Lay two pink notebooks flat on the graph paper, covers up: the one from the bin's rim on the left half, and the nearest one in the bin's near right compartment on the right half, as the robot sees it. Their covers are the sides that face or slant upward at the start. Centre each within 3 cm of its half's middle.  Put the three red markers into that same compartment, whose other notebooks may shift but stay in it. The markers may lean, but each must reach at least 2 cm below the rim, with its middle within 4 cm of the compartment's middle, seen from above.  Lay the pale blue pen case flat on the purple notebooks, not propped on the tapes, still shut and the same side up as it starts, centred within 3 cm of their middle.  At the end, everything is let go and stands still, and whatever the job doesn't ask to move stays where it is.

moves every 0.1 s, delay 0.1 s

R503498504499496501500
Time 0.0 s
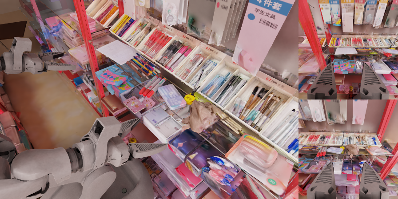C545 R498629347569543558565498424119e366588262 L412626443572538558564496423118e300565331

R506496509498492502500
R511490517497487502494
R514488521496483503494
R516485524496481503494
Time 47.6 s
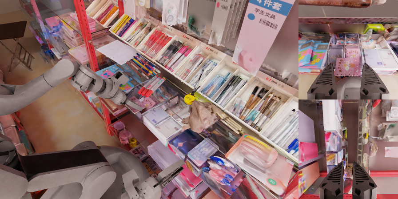C545 R526680342582502557502400502037e402621270 L483686434548579537564497424118e361629392

L504506503
L502505504
L502505505
L501504504
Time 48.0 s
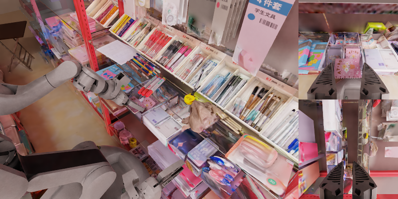C545 R526680342582502557502400502037e402621270 L485688435548580537564496424118e362629393

L500502503500499501495
L500501502500499501495
L500500502500500500492
L499501502500500500492
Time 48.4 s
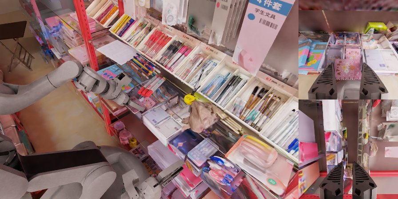C545 R526680342582502557502400502037e402621270 L485688436548580537565496424112e363629393

L498501502500500500492
L499500500500500500492
L499500500500500500492
L500500500500500500492
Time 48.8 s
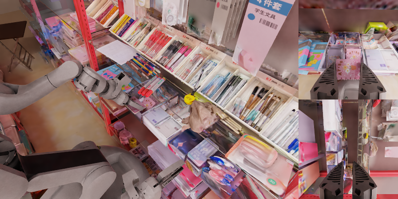C545 R526680342582502557502400502037e402621270 L485688436548580537565496424100e363629393

L500500500500500500495
L500500500500500500495
L500498500500500500506
L500495500
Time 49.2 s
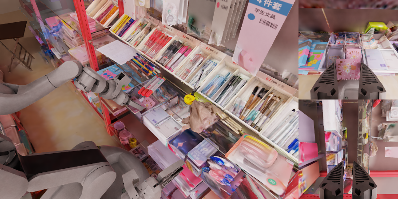C545 R526680342582502557502400502037e402621270 L485688436548580537565496424099e363629393

L500496500
L500498500
hold
hold
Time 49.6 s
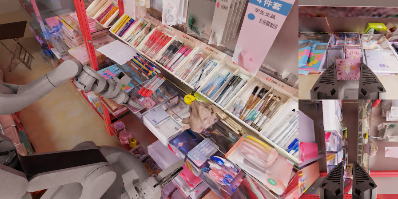C545 R526680342582502557502400502037e402621270 L485687436548580537565496424099e362629393

L494488499
L488477497
L476470495501507497500
L464467495503512495500
L453467502505513495500
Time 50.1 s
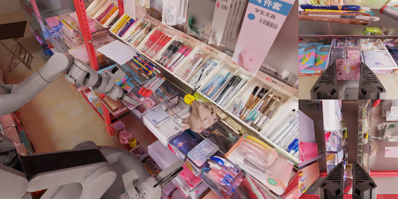C545 R526680342582502557502400502037e402621270 L479677435552578535561495421099e356629393

L453466504504513495500
L457464512503509497500e443480533
L462463517502505499500e455475540
L468460527
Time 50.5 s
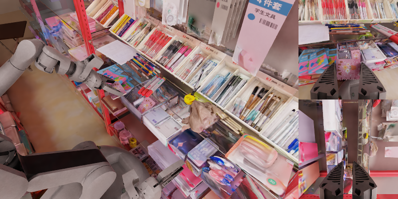C545 R526680342582502557502400502037e402621270 L461662438562572530549494413099e332623403

L471458532502499500500
L473456535502498500500
L475457535502498501500e457421571
L481462541501496502500e458401574
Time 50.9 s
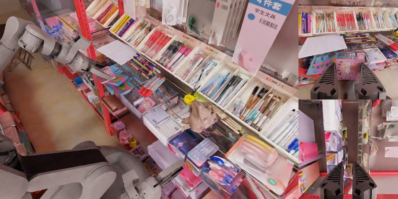C545 R526680342582502557502400502037e402621270 L450644451563571531550494413099e321608421

L480465550501495503500e471407559
L489477552501494504500e491432540
L500492542499495504500
L505495539499495502500
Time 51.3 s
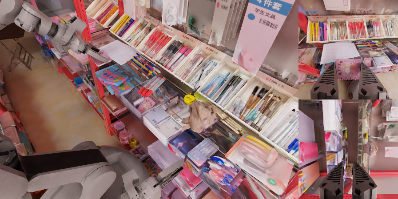C545 R526680342582502557502400502037e402621270 L445636468557574535556496417099e314582439

L504493528500496500500e505467516
L507496525499496501500e507459517
L507502531498495503500
L510497541499494502500
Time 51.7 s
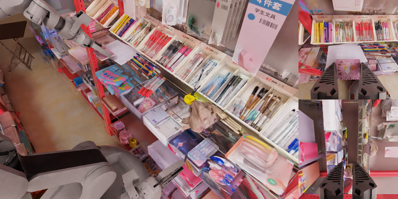C545 R526680342582502557502400502037e402621270 L447636479553577536560496420099e318571446

L509492530500496500500
L509491530500496500500
L510497532498495501500
L511491538500494500500
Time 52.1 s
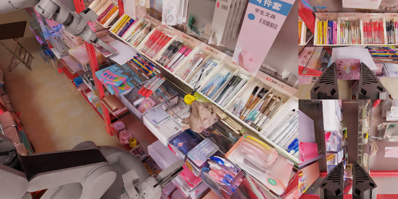C545 R526680342582502557502400502037e402621270 L450638488549579537564496423099e323565451

L512485532501496499500
L509495523500497499500
L508501517
L506505513500498500500
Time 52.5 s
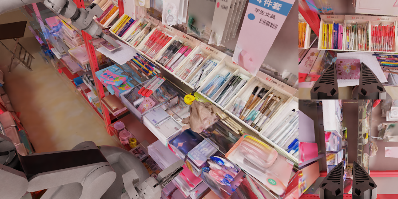C545 R526680342582502557502400502037e402621270 L453636499547579539568496426099e330564455

L505505510
L504503510
L502502507
L501504503
